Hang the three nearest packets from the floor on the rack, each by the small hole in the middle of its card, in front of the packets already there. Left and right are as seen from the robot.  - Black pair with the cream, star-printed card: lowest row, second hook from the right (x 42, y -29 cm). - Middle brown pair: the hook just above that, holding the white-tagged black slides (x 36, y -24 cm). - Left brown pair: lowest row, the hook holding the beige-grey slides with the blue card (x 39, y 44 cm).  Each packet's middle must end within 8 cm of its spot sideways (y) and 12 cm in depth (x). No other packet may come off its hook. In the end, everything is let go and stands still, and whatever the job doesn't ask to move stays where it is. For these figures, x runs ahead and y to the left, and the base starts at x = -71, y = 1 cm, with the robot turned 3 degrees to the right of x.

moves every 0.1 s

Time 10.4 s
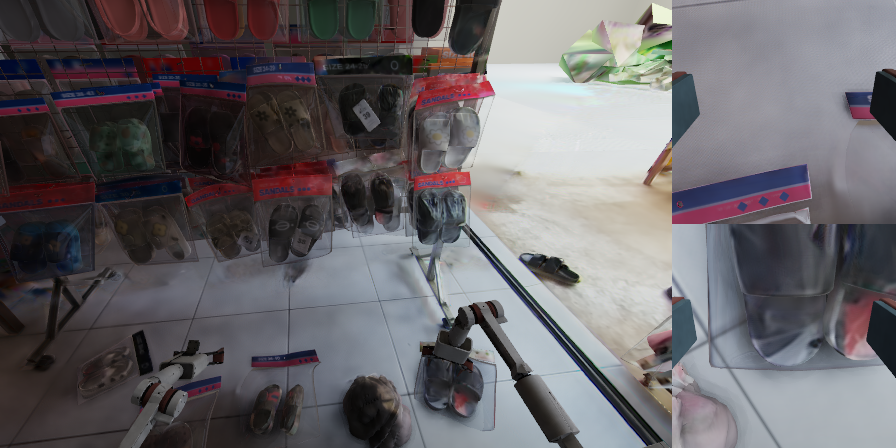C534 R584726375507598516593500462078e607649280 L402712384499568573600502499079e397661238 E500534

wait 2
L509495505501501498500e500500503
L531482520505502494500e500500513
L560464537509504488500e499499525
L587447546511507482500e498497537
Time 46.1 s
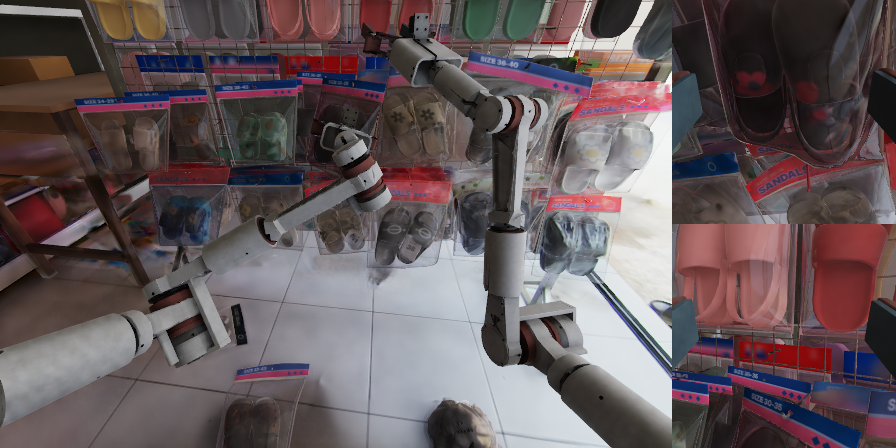C534 R520499421464470588593500538077e568604321 L502551424499520598596527496077e435587328 E500534

B503518521
B503518521
B503518521
B503518521
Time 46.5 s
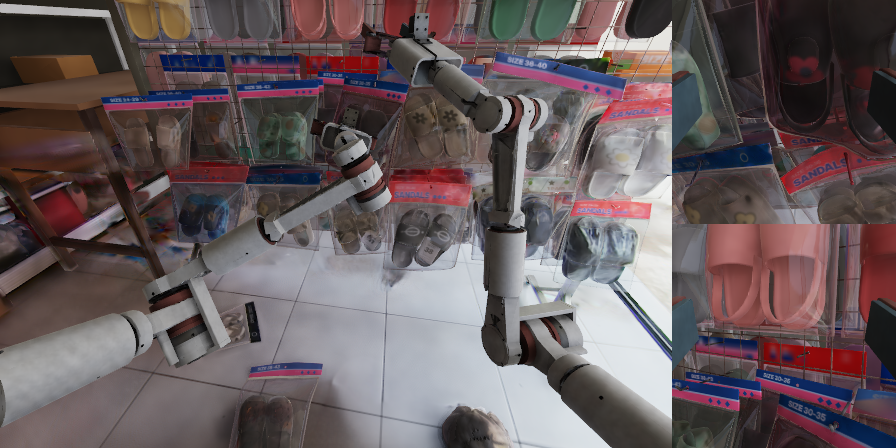C534 R520499421464470588593500538077e569605320 L502552424499520598596527495077e435587328 E500534

B503513515
B502508509
hold
hold
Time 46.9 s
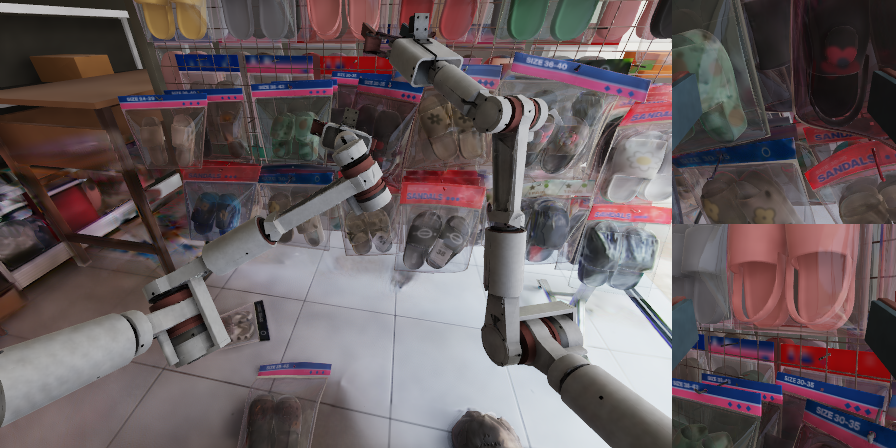C533 R523497422466470589593500536077e569602320 L505549425501520598596527493077e436585330 E500534

hold
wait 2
L498517503497500500500e497505499
L492561508489500498500e487522497
L482619509480501495500e472544492
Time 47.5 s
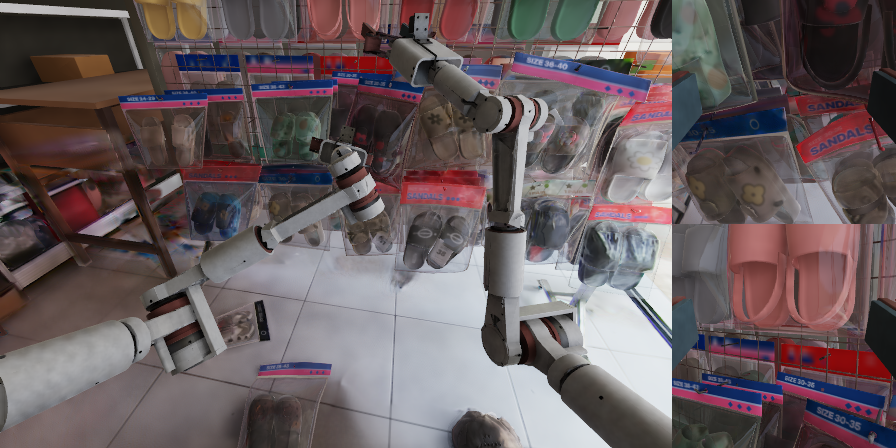C533 R523497422466470589593500536077e569602320 L503568427503532595597523489077e432591329 E500534

L473669498472500494500e458562483
L480608494482499497500e474539488
L476623477479499496500e469543480
L464692444465497491500e451565463
